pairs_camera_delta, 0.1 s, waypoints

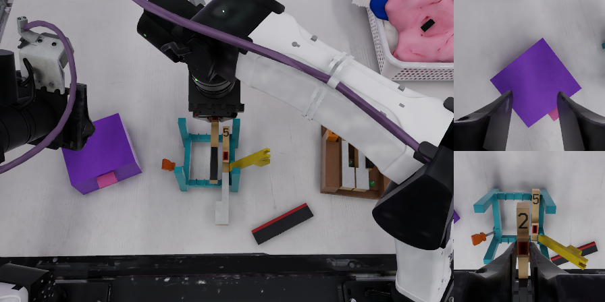R -19 -64 594, -1 2 100, 100 1 1, 13. L -255 -47 596, 16 -33 93, 97 22 -9, 50. Camera 699, 1 -40 -92

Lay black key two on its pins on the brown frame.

R: position x=+71 y=-10 z=-31 rotation rx=-1.3 ry=+0.5 rz=+0.2 grip=-13 | L: position x=-1 y=+0 z=+0 rotation rx=+0.4 ry=+0.0 rz=+0.0 grip=-1
